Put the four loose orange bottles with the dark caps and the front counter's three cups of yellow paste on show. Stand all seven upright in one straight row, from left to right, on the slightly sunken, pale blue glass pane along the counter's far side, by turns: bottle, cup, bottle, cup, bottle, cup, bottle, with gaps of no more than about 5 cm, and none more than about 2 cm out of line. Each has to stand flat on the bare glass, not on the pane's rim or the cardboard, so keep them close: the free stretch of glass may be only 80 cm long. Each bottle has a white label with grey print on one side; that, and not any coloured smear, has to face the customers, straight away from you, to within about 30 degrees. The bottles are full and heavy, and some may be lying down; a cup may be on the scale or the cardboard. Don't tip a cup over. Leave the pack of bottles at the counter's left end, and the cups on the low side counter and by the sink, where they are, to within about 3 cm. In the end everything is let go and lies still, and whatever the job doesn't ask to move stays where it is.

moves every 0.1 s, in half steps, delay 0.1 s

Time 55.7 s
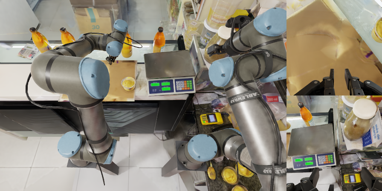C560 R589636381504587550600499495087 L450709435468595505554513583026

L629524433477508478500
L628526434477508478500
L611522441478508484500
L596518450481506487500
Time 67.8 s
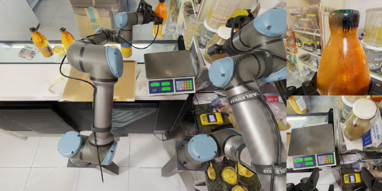C560 R589636381504587550600499495087 L532657494577525558560499420083

L384430513502420500490
L367450506502424500490
L356456504504430499490
L347466500504438499490
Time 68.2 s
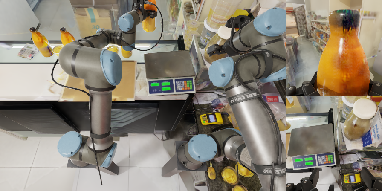C560 R589636381504587550600499495087 L514648496545526586589500454083

L347468498504440499490
L346472494502442500490
L344472494502442500490
L344474494502442500490
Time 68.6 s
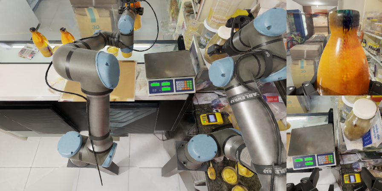C560 R589636381504587550600499495087 L482645496504525597600500496083

L344476494502442500490
L344482494502442500490
L344486494502442500490
L346506496504442499490
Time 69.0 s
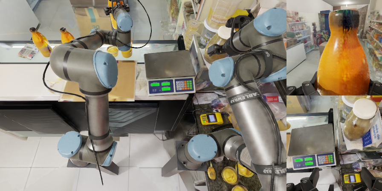C560 R589636381504587550600499495087 L458643496473526593596501528083

L350526495502444502490
L360554495502448502490
L369568496502452500490
L393596497502460500490
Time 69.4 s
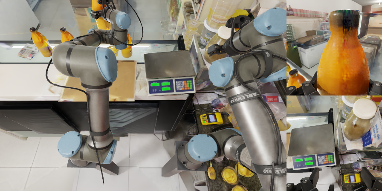C560 R589636381504587550600499495087 L430648495442524578580501560083

L409608496502466500490
L436628496500476500490
L451632498502482500490
L473638497502490500490
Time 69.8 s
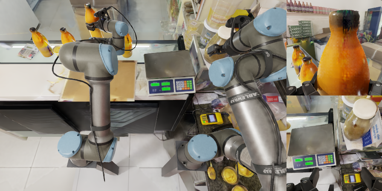C560 R589636381504587550600499495087 L412672494426525562564501577083

L481638498502494500490
L491620498
L494602499
L498568500
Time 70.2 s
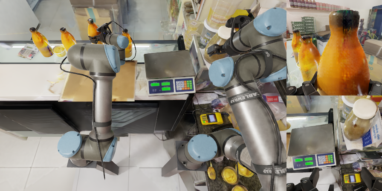C560 R589636381504587550600499495087 L410696494424525560562500579083

L498546500
L498514500
hold
L498494500
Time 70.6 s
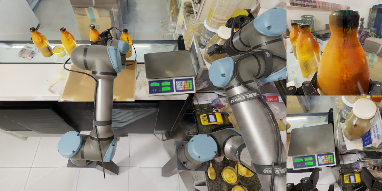C560 R589636381504587550600499495087 L410705494424525560562501579083

L498494500
L498494500
L498494500
L498494500
L498496500
L500496500
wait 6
L500508500
L500518500
L500526500
L500534500
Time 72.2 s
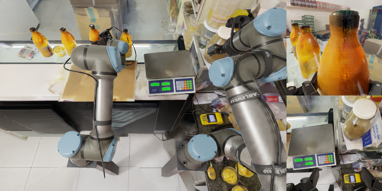C560 R589636381504587550600499495087 L409705494423524560561500579083

L500524500
L500514500
L500506500
L500506500
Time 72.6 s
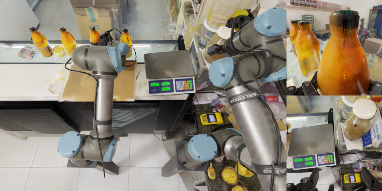C560 R589636381504587550600499495087 L409708494423524560561500579083

L500506500
L500504500
hold
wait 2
L500500500500500500514
